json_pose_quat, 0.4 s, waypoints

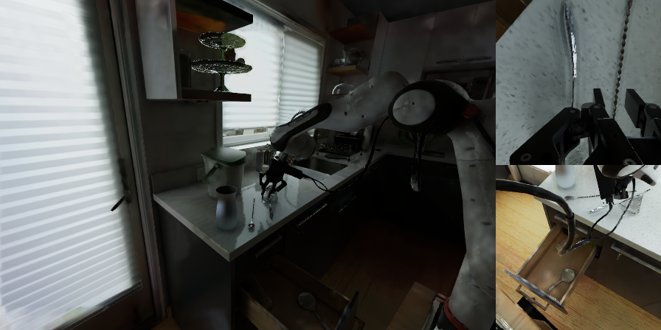R 679 23 79, 20 29 -94, 58 74 35, 29. Camera 56 608 466, 76 -58 -28, -60 -80 2
{"arm": {"position": [0.679, 0.023, 0.079], "rotation": [0.047, 0.318, 0.931, 0.174], "gripper": 0.029}}

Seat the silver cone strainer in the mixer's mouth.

{"arm": {"position": [0.652, -0.001, 0.082], "rotation": [0.080, 0.297, 0.919, 0.248]}}
